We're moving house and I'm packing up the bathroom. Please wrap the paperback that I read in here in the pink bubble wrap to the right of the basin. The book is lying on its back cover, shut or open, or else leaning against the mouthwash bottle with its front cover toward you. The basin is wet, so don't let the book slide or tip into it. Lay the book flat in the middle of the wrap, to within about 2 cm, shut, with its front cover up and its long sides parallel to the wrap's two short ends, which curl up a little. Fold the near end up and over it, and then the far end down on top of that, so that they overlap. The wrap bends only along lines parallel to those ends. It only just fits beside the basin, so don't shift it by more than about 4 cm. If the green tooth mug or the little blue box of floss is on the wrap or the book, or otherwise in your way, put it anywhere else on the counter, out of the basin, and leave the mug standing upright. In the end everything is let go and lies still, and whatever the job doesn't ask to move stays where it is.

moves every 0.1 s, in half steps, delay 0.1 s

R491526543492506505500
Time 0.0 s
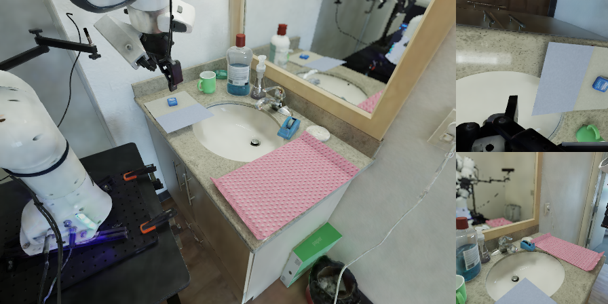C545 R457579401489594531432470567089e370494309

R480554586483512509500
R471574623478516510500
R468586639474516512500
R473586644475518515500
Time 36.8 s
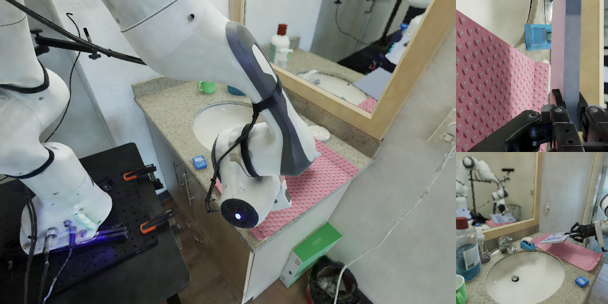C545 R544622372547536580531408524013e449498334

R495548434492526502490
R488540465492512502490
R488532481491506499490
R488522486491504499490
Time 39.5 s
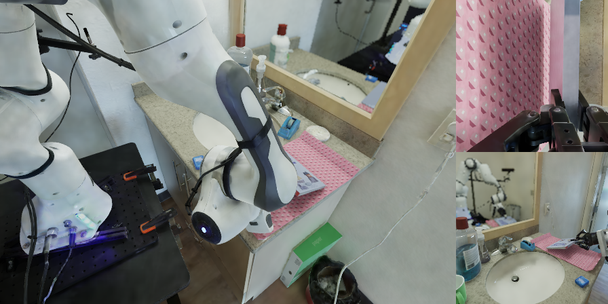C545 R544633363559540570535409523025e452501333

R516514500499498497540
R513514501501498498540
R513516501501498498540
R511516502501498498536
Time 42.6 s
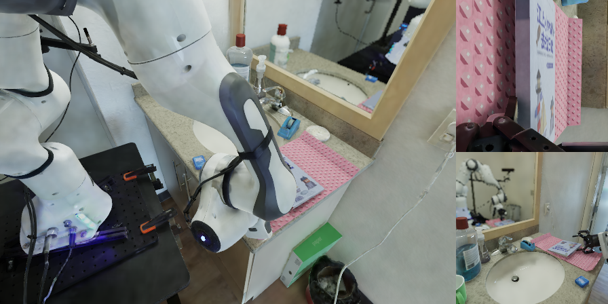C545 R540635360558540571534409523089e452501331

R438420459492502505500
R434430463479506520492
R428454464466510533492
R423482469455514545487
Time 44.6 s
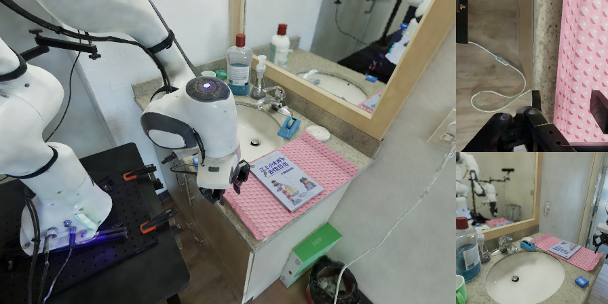C545 R502635343510599508581487557051e421484340

R523520497
R524514498
R526508499
R528504500
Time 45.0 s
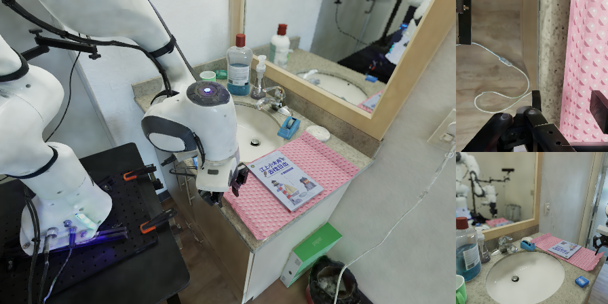C545 R501637343510599508581488557051e423485340

R524504503
R520504502
R514502504
R507502504
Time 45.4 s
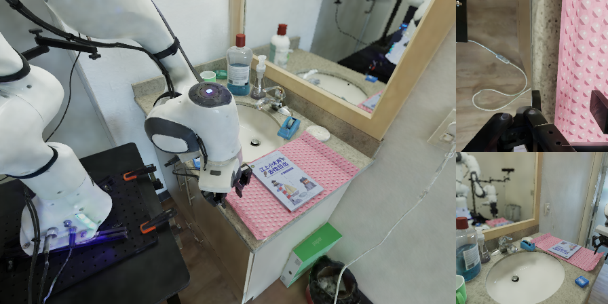C545 R504638342511599508582487555051e425485340

R502500504
R500498504
R498498503
hold
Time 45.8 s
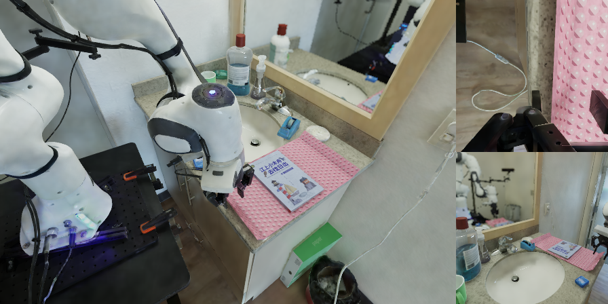C545 R505638343511599508582487555051e426486340

hold
hold
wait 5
R501514503
R504530505
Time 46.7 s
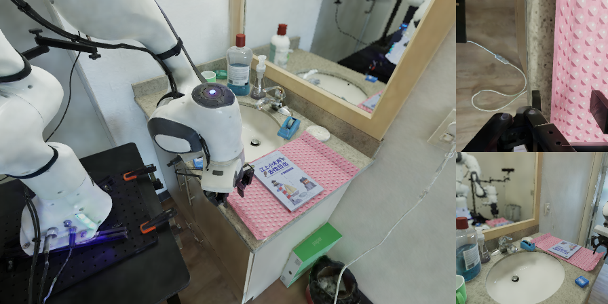C545 R505638343511599508583486555051e426486340

R506542506
R506552506
R509550505
R510544506
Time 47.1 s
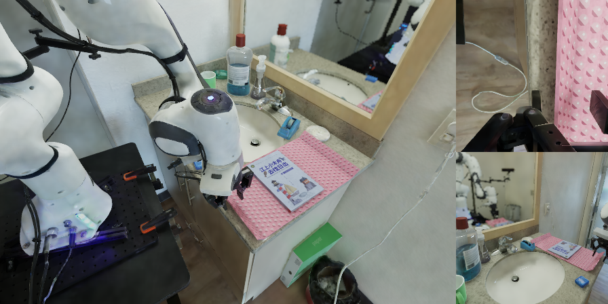C545 R504643343512599508583486554051e430487341

R515530506
R518518506
R518506506500496500494
R518498506500496500494
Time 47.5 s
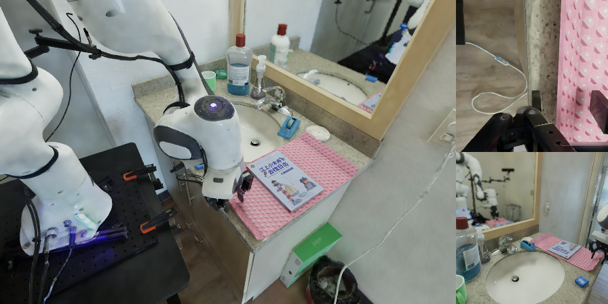C545 R506645344511599507583486554049e434489342

R513498505502496501460
R509500505501496503460
R504502505501496503460
R502504504501496503469
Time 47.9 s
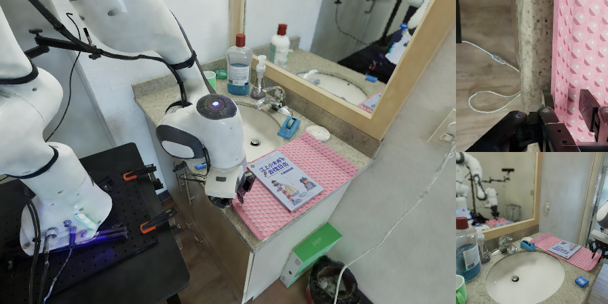C545 R507645344512599507583486554021e434489342

R501504503501496503479
R501504503501496503489
R501504503
R501504503
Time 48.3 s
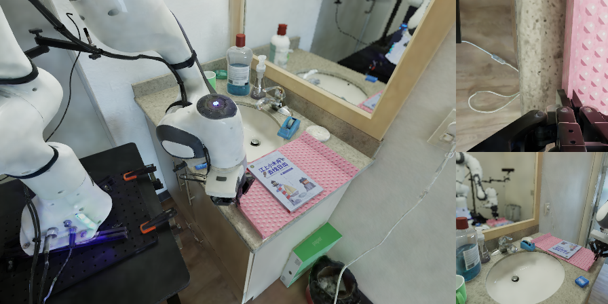C545 R507645344512599508583486554005e434489342

R499504502
hold
hold
hold
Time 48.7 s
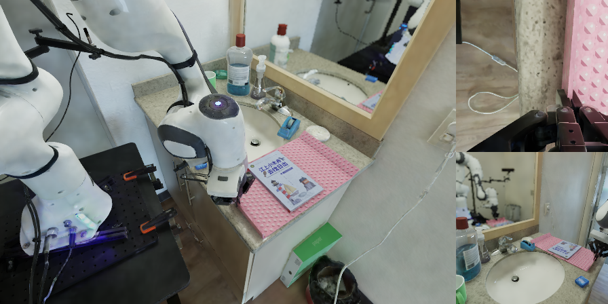C545 R507645345511599508582486555005e434489342

hold
hold
hold
hold
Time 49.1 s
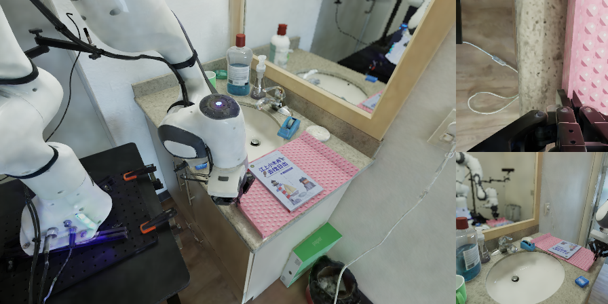C545 R507645345511599508582486555005e434489342

hold
hold
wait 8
R502488501498502503496
R505472503497502505496
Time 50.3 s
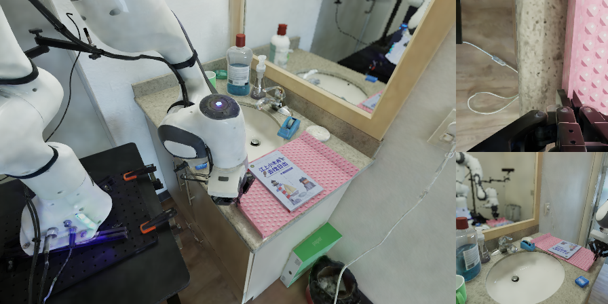C545 R507645345511599508582487556005e434489341

R512454507495502509496
R518436513495502509496
R533414527492504509496
R545398538491506511496
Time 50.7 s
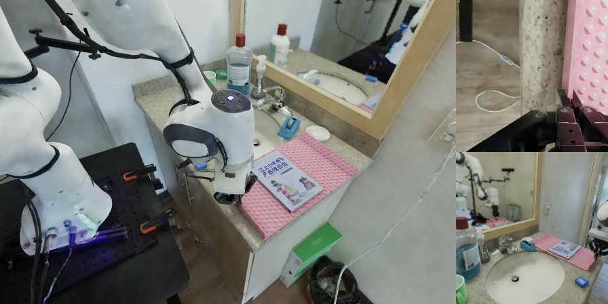C545 R509642344504600504581494558005e433489342

R563394551490506513496
R573400557489506514496
R582416562488506516496
R587432565485506517496
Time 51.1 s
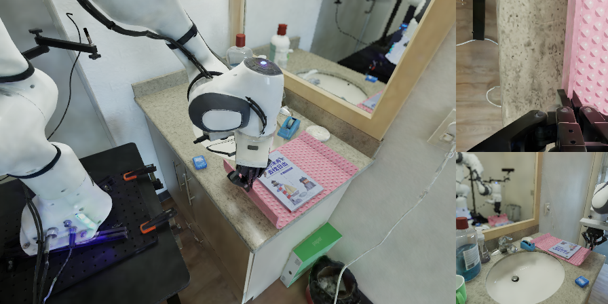C545 R517629350496600499582504558005e431488343

R592456568485506517496
R597476572485506517496
R600494571485504517496
R600506571485504517496
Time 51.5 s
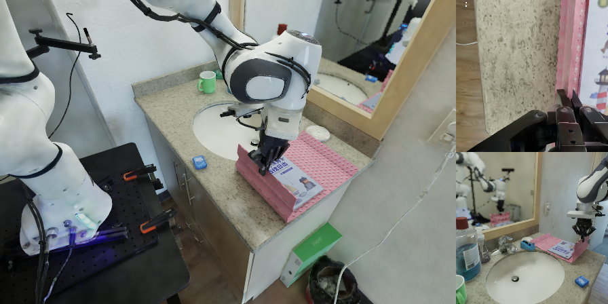C545 R529624358486599492581516557005e439493347

R593518567485504517496
R588524564485504517496
R577532555486504515496
R570534551488504512496
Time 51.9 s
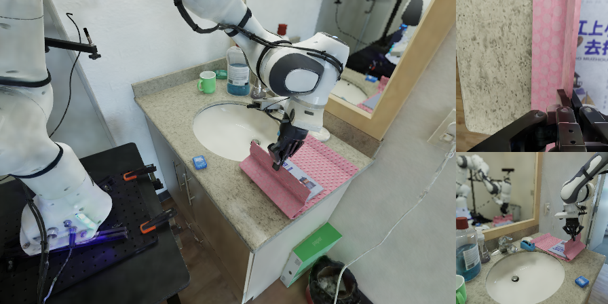C545 R539629365476596486579528555005e453503353

R560534545490504508496
R552532542491504507496
R543524537493504503496
R534528532495504501496
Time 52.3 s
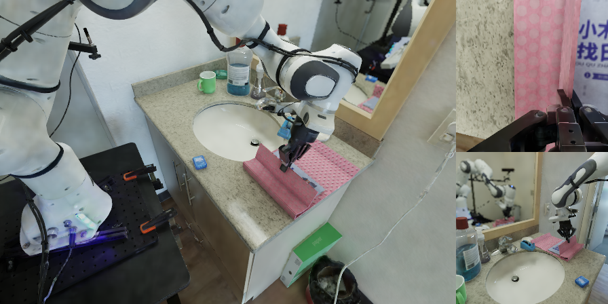C545 R545635369471594483577533554005e461513357

R521522524496504500496
R514508520
R511492521
R511478521
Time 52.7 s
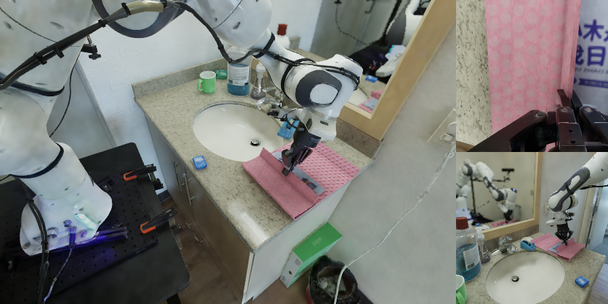C545 R547641369469593482577535554005e465518359

R509474520
R508478518
R501484514
R494490510
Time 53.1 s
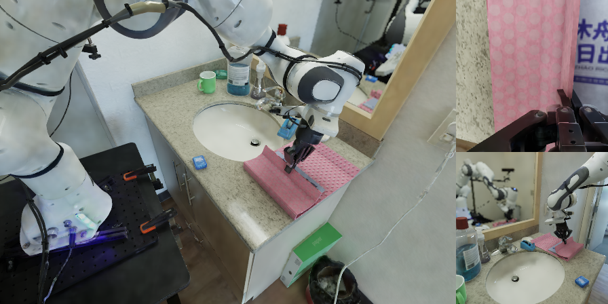C545 R549638371471594481578534553005e465518359

R493494508
R493496503
R493498500
R494500499
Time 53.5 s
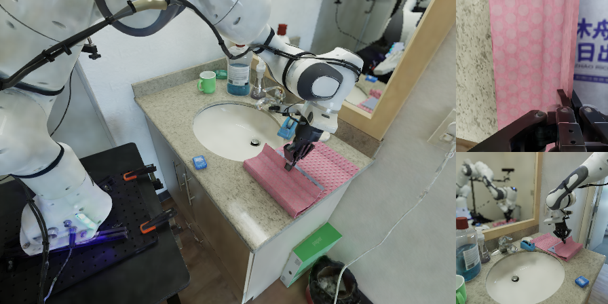C545 R549638372471594481578535552005e464518360

R494500499
R494500499
R496500500
R496502500
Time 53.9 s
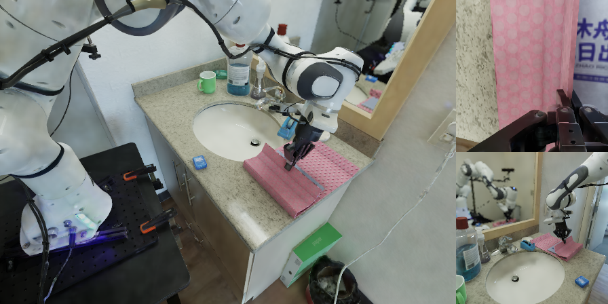C545 R549637372471594481578535552005e464517360

R496504500
R497504501
R499504502
R501504503
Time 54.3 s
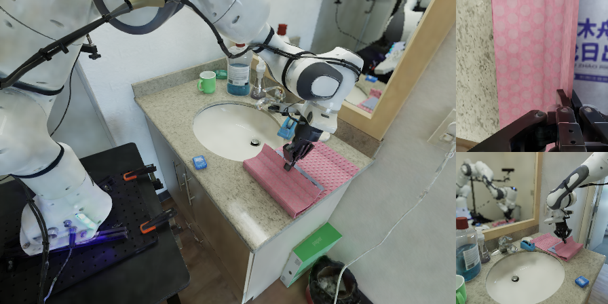C545 R548637371471594481578535552005e464517360

R501502503
R502502504
R502502504
R503502502500498500515
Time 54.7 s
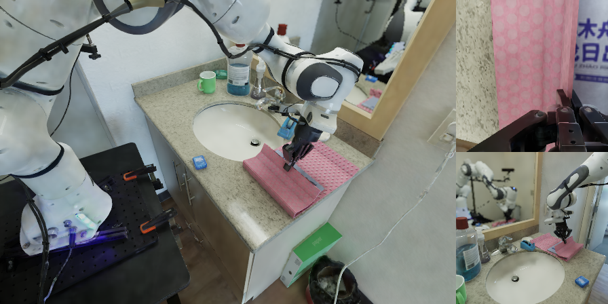C545 R548637371471594481578535551005e464517360

R503502502500498500515
R503502502500498500513
hold
hold
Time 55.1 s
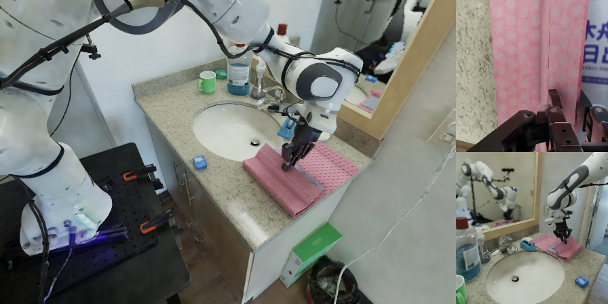C545 R548637372471594482578535552019e464517360

hold
hold
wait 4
R508496502500500500518
R513492505500500500518
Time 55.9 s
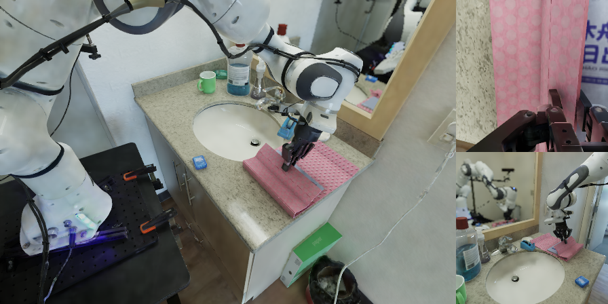C545 R548637372471594482578535552022e464517360

R532478517500500500524
R546466528500500500515
R573466546503500495510
R596472562506500490500
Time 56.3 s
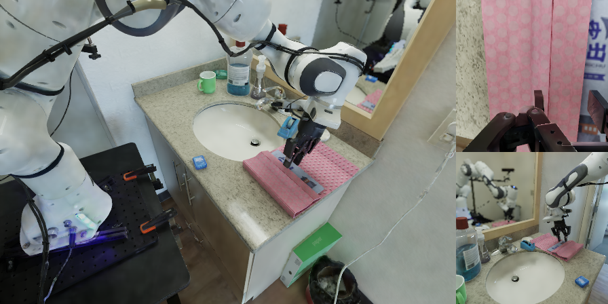C545 R553633375474595482579532553048e465519361

R618488579513502482500
R634504591519502476500
R630514586519502476500
R625518579519502476500
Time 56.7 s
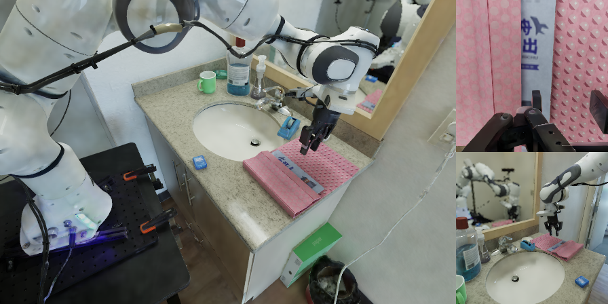C545 R570631387485598490581518556050e469528363

R607518566517502480500
R596516557516502481500
R578516544514502485500
R565516536512502488500
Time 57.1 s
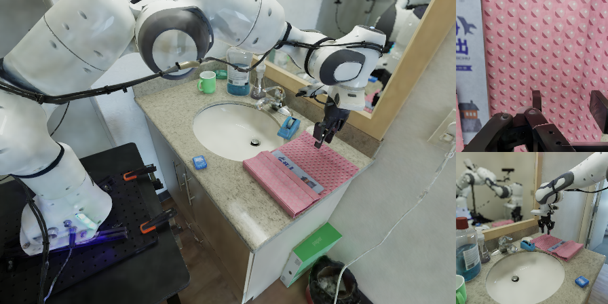C545 R583633396495600496582506556050e473539365

R546528525510502492500
R532538517508502495500
R521534508507502497500
R516522505
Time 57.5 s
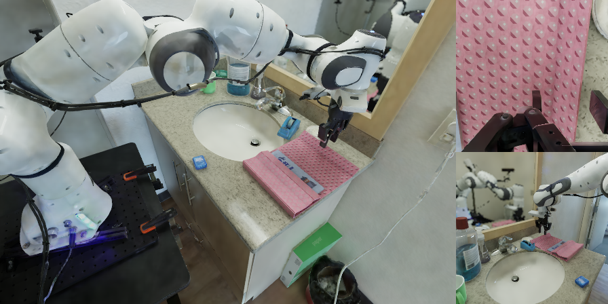C545 R588637399499600498582502557050e475545365

R510510503
R507500504
R505498503
R505500503
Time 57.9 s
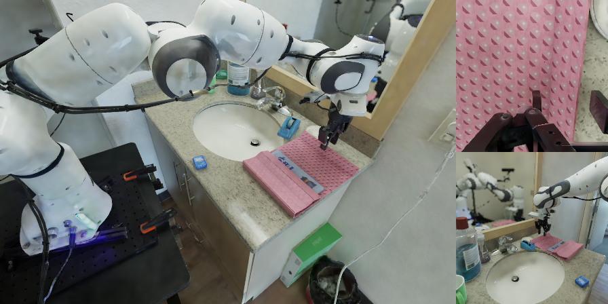C545 R589638399500600499582501557050e476548365

hold
hold
hold
R496500500
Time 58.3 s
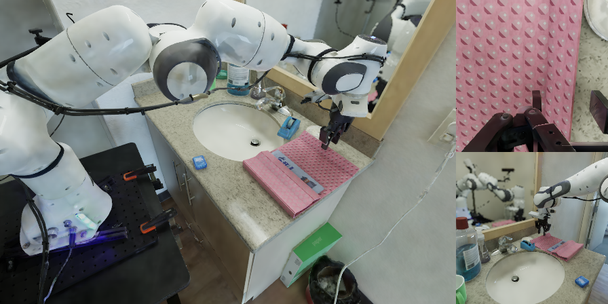C545 R590638399500600501583499556050e476548365

R496498500
R496496500
R496496500
R496498500
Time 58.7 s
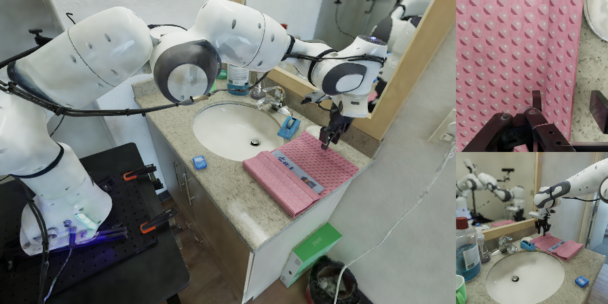C545 R590638399500600501583500556050e476549365

hold
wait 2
R500512504
R500522507
R502536508
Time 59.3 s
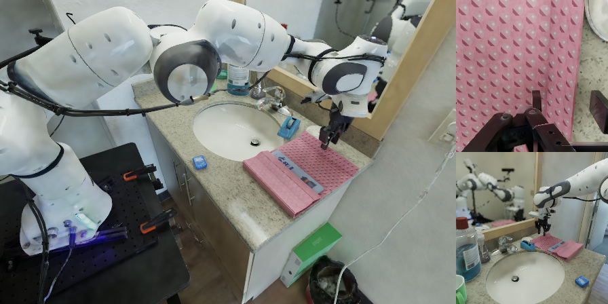C545 R589639399499600501583500556050e476550365

R503544507
R506544506
R506540506
R505526503
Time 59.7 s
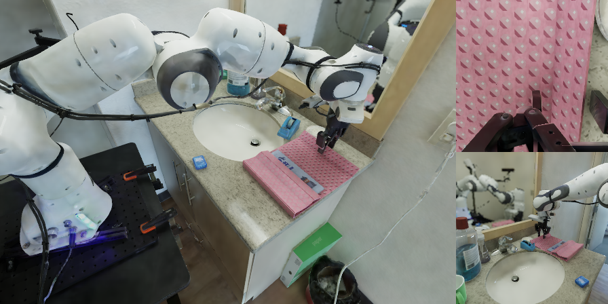C545 R588645400497600500583502556050e477553365

R503512499
R499498497500500496494
R492490493500500496494
R491490492499500497460
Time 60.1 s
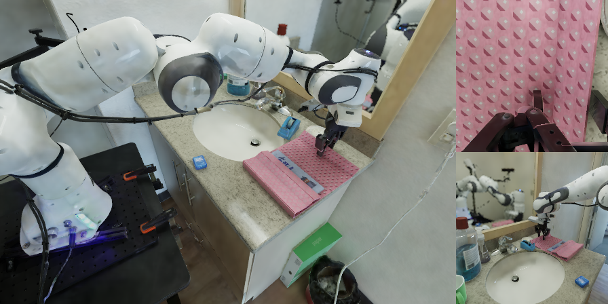C545 R588647400498600501583501556044e477554365

R491488492499500497460
R491490495499500497460
R491492495499500497469
R491496495499500497480
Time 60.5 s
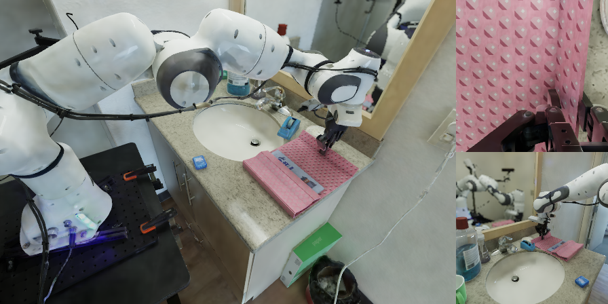C545 R588646399498600501583501556011e477551365

R493496496499500497489
R491500495
R487506495
R486514492
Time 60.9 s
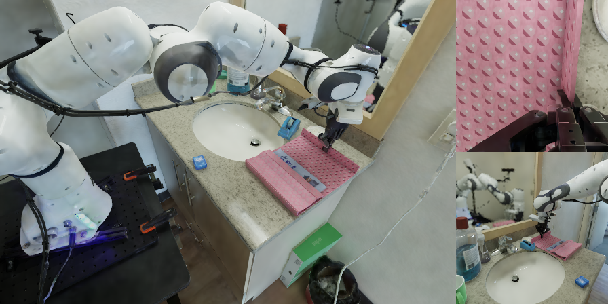C545 R589643400501600502583499556005e476549365

R488516493
R490516494
R493512496
R498506496
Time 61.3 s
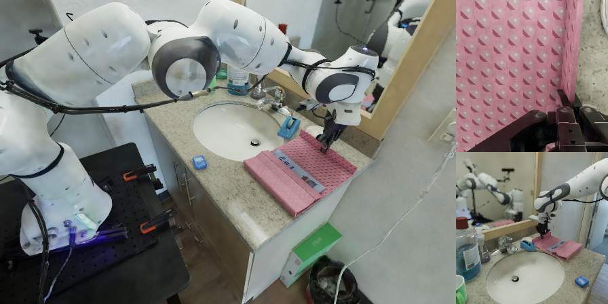C545 R587645399500600501583500556005e476547365

hold
hold
hold
hold
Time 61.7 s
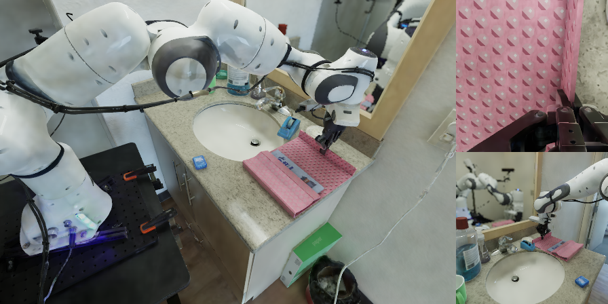C545 R587645399500600500583500556005e476547365

hold
hold
hold
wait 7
R495474497501500498496
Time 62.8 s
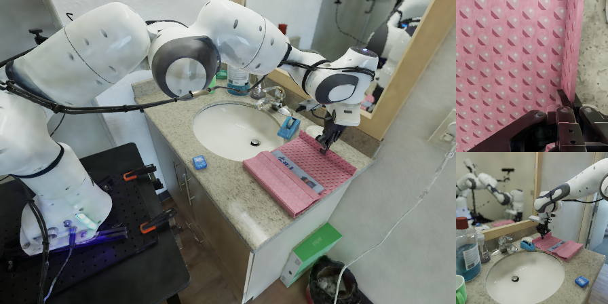C545 R587645398499600500583500556005e476546365

R488448493503500495496
R476428486504500493496
R462418478505500491496
R444420469508500491496
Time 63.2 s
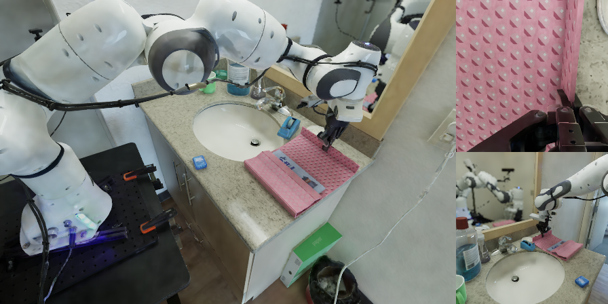C545 R588638398502600501583497556005e474540364

R429428463508498491496
R414438456508496491496
R403446452508496491496
R390456446508496491496
